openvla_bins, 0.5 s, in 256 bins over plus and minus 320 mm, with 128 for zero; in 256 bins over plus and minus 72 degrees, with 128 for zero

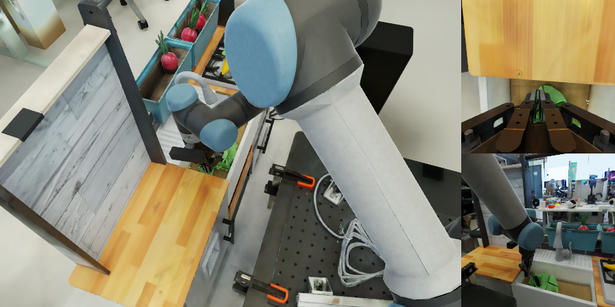R -69 41 1017, 17 61 77, -94 -13 31, 4. Camera 1227, 0 -55 -83

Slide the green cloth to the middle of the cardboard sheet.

128 129 130 128 128 128 12
